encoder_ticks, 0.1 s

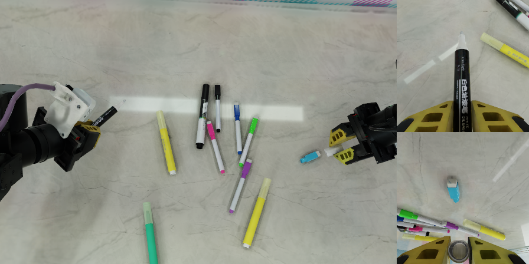R joints -3 122 97 -74 -29 62, 377 -246 83, -10 50 -86, -93 -35 -9, 14. L joints -3 94 52 -9 26 26, 395 211 91, 53 -46 -71, -63 -77 3, 14. Camera 149 3 755, 35 1 -94, 4 -100 0
2014,3433,3156,1205,1714,2758,14,2010,3114,2636,1942,2340,2347,14

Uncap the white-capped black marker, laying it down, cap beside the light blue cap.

1991,3447,3156,1221,1742,2708,0,2078,3112,2608,1986,2334,2337,0
